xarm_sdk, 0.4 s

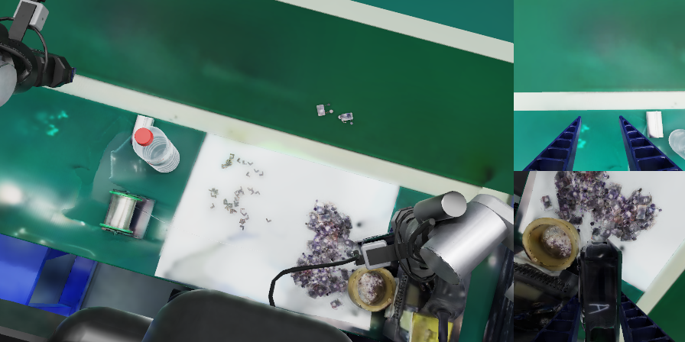R 269 -261 111, -8 12 -99, 87 50 -1, 43. L 424 453 164, 44 0 -90, -1 -100 0, 50. Camera 185 -6 1056, 16 4 -99, 27 -96 0
right.set_servo_cartesian([268.6, -261.3, 111.4, -179.2, -8.3, 119.6])
right.set_gripper_position(354)
left.set_servo_cartesian([423.6, 452.7, 164.0, -179.8, -25.8, -0.4])
left.set_gripper_position(409)

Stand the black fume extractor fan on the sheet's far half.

right.set_servo_cartesian([349.4, -209.5, 123.7, -179.6, -8.1, 110.0])
right.set_gripper_position(0)
left.set_servo_cartesian([423.5, 452.6, 163.7, -179.7, -25.9, -0.4])
left.set_gripper_position(419)
